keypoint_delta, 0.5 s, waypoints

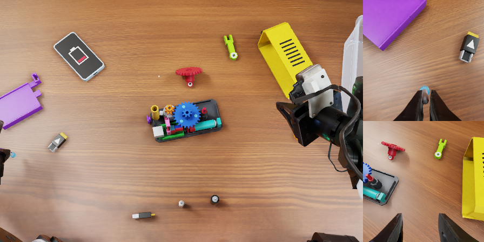R 220 749 285, -48 62 61, 82 7 57, 31. L -360 834 200, 22 84 50, 96 -9 -27, 5. Camera 906, 1 95 31, 100 -1 0

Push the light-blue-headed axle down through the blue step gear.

R421527547443398489416445481 L555471562561450516576469504
